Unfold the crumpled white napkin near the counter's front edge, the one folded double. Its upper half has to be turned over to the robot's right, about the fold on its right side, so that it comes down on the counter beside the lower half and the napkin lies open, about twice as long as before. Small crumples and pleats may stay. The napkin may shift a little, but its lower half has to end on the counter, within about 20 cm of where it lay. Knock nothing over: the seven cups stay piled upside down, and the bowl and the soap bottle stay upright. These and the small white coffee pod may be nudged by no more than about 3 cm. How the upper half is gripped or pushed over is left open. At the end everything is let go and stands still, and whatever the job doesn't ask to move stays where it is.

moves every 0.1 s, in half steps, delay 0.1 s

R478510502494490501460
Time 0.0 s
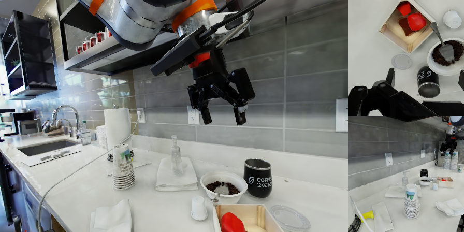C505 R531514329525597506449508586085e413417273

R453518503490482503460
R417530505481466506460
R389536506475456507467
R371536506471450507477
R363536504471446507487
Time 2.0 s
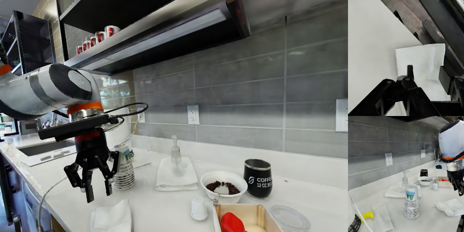C505 R452556334525590465404518478038e409418269

R448556513489488507500
R470530515496496504500
R484514518
R492504517
R494500515
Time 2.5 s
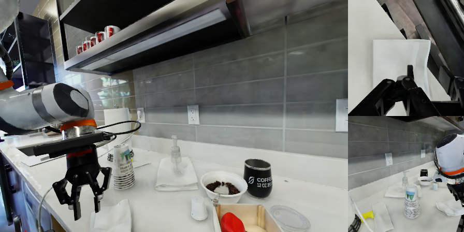C505 R445565334524589461405512470038e415416282

R497498514
R497498514
R497500512
R497500508
R500502504
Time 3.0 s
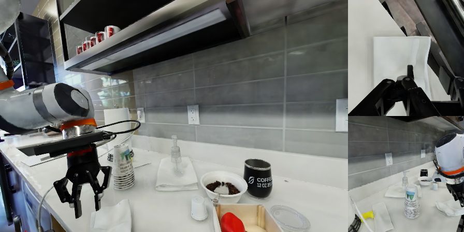C505 R444565335524589462405513471038e415416282

hold
hold
hold
hold
hold
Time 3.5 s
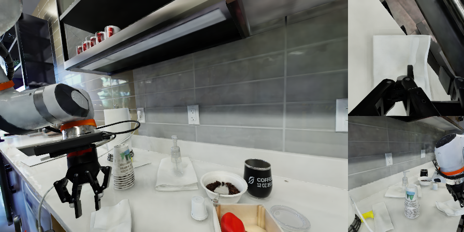C505 R444565336524589462405513471038e415416284

hold
R504518496
R509538491504502500500
R512552485
R513562475504504502500
R513562471
R511558471
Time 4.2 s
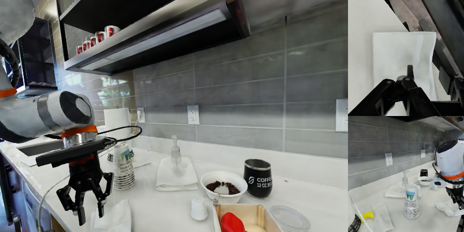C505 R446571335525590465406515471038e418416289

R507544475
R504534480
R501520486
R501510490
R503502492500502502462
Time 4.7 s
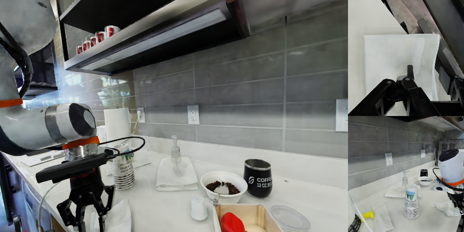C505 R447578332524590464405514472038e424417298

R505500494500502500462
R505500494500502500465
R505500494500502500475
R505500494500500500485
R502500496500500500485
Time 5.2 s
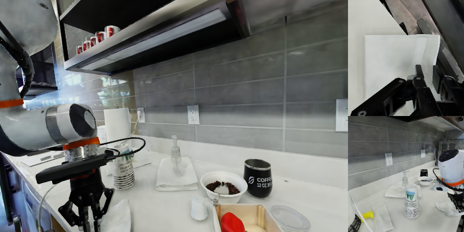C505 R447578332523590464405514472016e424417298

R502482502500500500485
R503466508
R506448517500498502490
R512432521498496504490
R517424526495496508490
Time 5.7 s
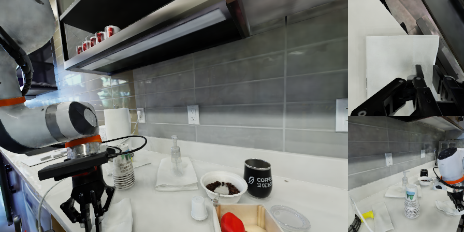C505 R448576333522591464404513474016e423417296

R519422528495496514490
R525424527492496523490
R528428525491498529490
R516448518491498525490
R503466510494498517490
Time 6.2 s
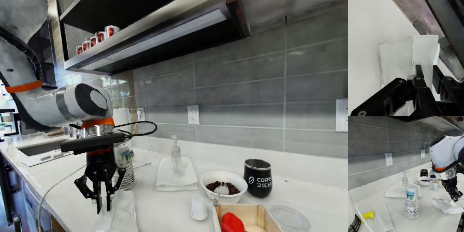C505 R454565338515591461404505473016e420416288

R492480503497498512490
R486488499497498510490
R486488499497498510490
R486488499497498510490
R490488501499498508490
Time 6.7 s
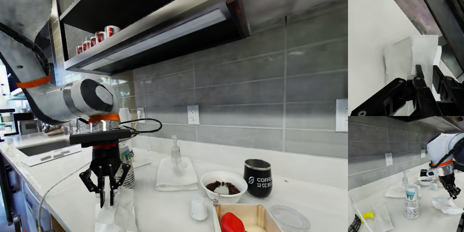C505 R455563339512591460404500473016e420416288

R494490501
R496494500
R498496500
hold
hold
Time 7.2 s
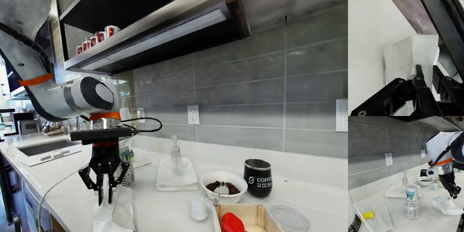C505 R454561339509591460404497472016e420416287

hold
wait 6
R524488505495502514490
R547476511491502529490
R574472524491502525490
R593478536494502517490
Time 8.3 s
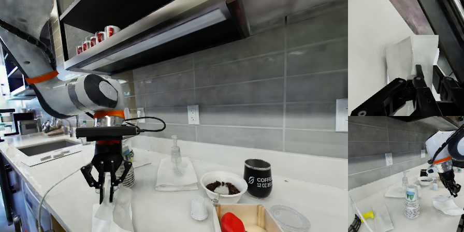C505 R456559339504591458404491472016e422416287

R594500540489502525490
R595516538484500535490
R593538538479500544490
R588556540479500550490
R582572541484500535517
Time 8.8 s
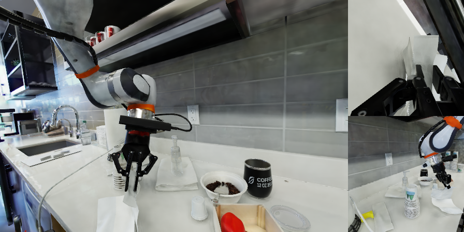C505 R471556343487588454408472473016e432417297

R576584540490500517517
R570584538500502500517
R569580535509502487508
R573572532518504480500
R578564526523504476500
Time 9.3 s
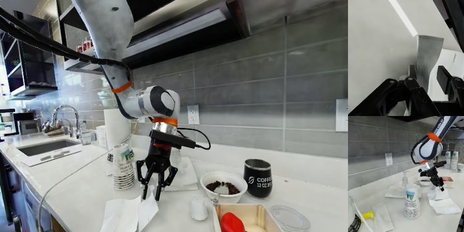C505 R483568348479587455410465474033e446424312

R578556522525506474500
R573552518527506475500
R567546515525506476500
R563544513522504478500
R543532509514502483500
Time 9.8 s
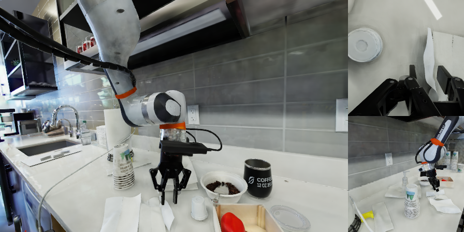C505 R495575353490595471405482473033e449425312

R526522505507502489500
R514492501503500492500
R510464503501500494500
R506426501
R500392496
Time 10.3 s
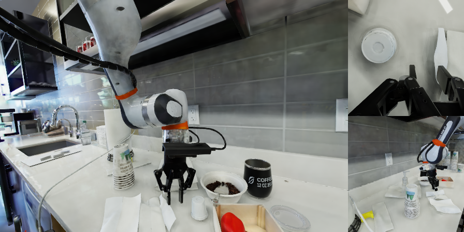C505 R499574354494597476405487473033e448424310

R493370493500500496540
R486360495500500496540
R484400496500498498540
R484442496500498500540
R488482497500498500530
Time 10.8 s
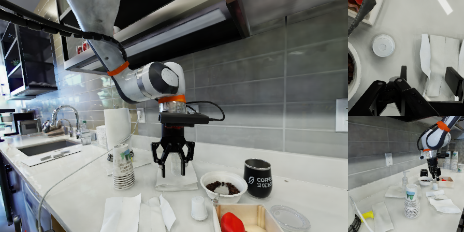C505 R499553354496597476404489474059e438418299

R490506497500500502521
R492512499498500502512
R496510502
R498508504
R502506502
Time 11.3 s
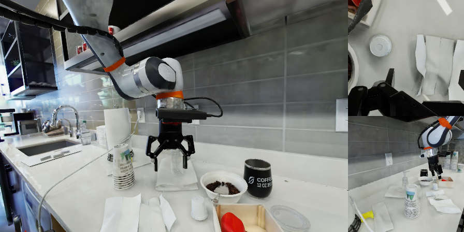C505 R498551353496597476404489473085e436418297

R504506502
R506504501
R506504503
R506500503
R506500505
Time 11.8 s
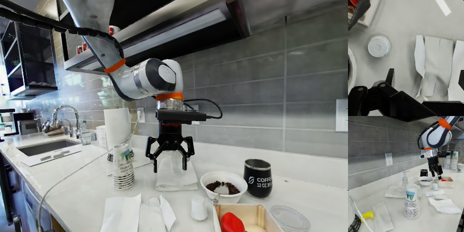C505 R497552353495597475404488473085e436418297

R505498507
R503498506
R504500504
hold
hold
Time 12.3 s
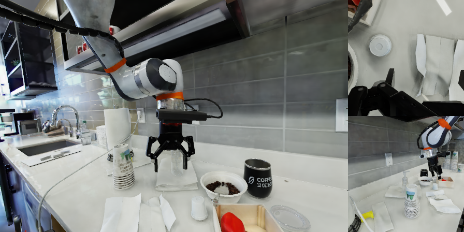C505 R498552353495597476404489473085e436418297

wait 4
R483520492502500504500
R467540484503502508500
R439570471504502517500
R420594459504500523500
R418606455506498523500
R426608458506496521500
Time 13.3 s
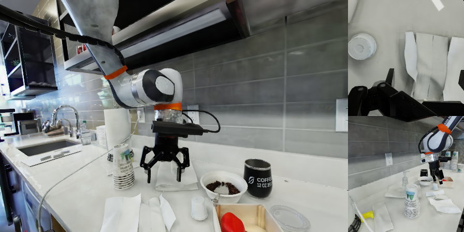C505 R490561351487596477405482476085e439419300

R455598471504496515500
R482586482503496508500
R497566492503496506500
R502550496502494504500
R502526498502494502500
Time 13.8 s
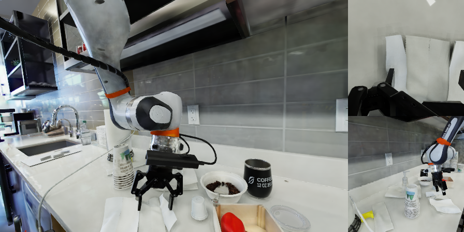C505 R484578347481596478406476476085e446422307

R504510502502494502500
R502474502502494502500
R502442500502494502500
R498404498502494502500
R495370493502494502500
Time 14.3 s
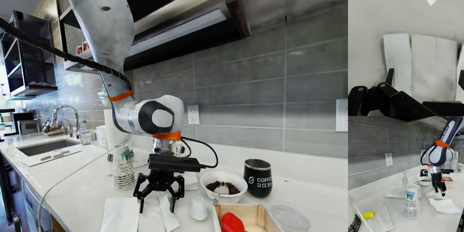C505 R485579348480596478406475476085e447423308

R491358491502494502500
R489356487502494502500
R486396484502494502500
R486436484502494502500
R486470482502494502500
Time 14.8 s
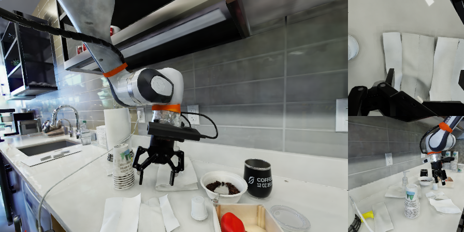C505 R486558349481596479406476476085e436418297

R484488482500494504500
R484494480500494504500
R484494482500494504500
R488494485
R491492489
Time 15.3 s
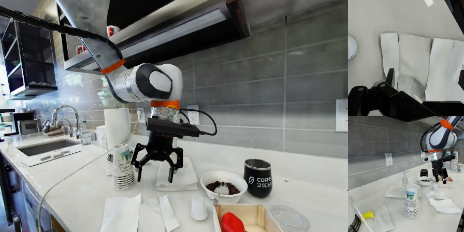C505 R485557348480596479406475475085e434417295

R495492493
R498494498
hold
hold
hold
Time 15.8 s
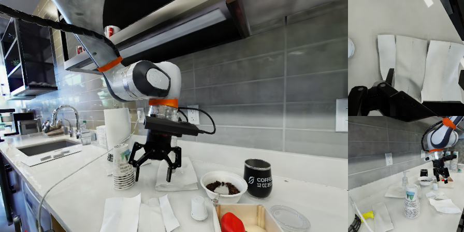C505 R484555347481596479407475473085e433417293

hold
hold
hold
hold
hold
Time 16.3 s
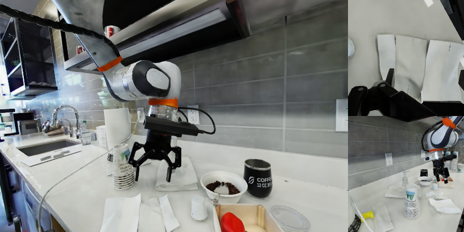C505 R484555347480596479407475474085e433417293

hold
hold
hold
hold
hold
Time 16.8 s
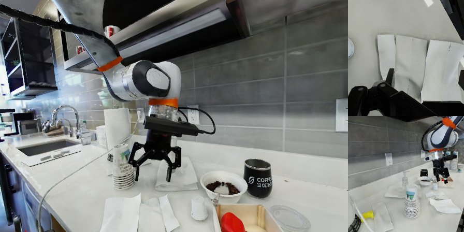C505 R484555347480596479407475474085e433417293

hold
hold
hold
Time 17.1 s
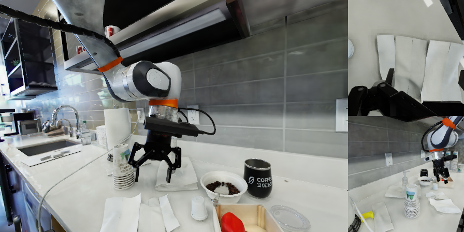C505 R484556346480596479407475474085e433417293

R502500504
R502498504
R502498504
R502498504
done
